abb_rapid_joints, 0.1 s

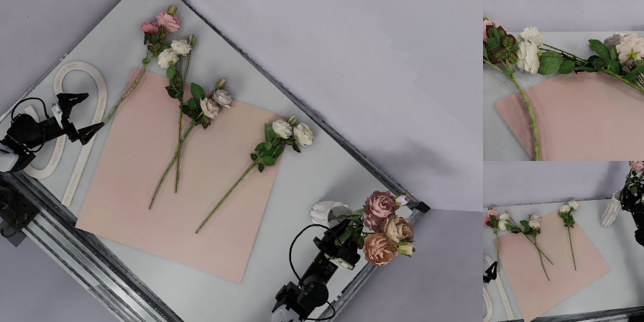R joints 1 115 69 55 -5 9, 586 -366 278, 98 11 14, -13 98 14, 31. L joints 3 95 15 66 24 -4, 366 355 110, 91 -34 -24, -32 -94 12, 95. Camera 460 -122 1350, 6 5 -100, 66 -75 0
T_ROB_R: MoveAbsJ [1.0,115.3,69.4,54.5,-4.6,8.9], vmax, fine, tool0;
T_ROB_R: g_MoveTo 31.0;
T_ROB_L: MoveAbsJ [3.1,94.6,14.8,65.6,23.6,-3.9], vmax, fine, tool0;
T_ROB_L: g_MoveTo 95.0;

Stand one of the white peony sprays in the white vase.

T_ROB_R: MoveAbsJ [0.9,112.5,66.1,55.5,-4.8,9.0], vmax, fine, tool0;
T_ROB_R: g_MoveTo 31.7;
